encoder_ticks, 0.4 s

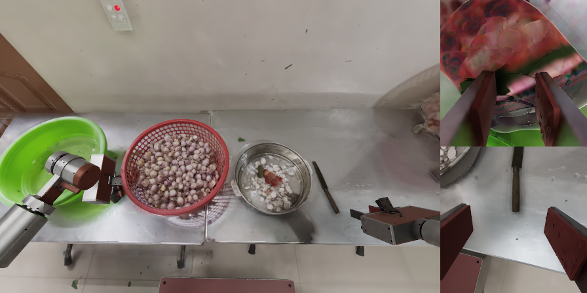R joints 107 -65 -89 -100 35 88 -6, 467 -406 153, 45 16 -88, 20 -98 -8, 55. L joints -113 -79 119 -72 -17 79 63, 588 418 37, 17 -1 -99, -99 -4 -16, 24. Camera 303 3 796, 52 3 -85, 1 -100 -2
3261,1314,1039,911,2445,3051,1984,55,760,1148,3404,1231,1855,2948,2770,24

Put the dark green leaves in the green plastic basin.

3261,1314,1039,911,2445,3051,1984,55,850,1186,3395,1033,1861,3042,2734,20
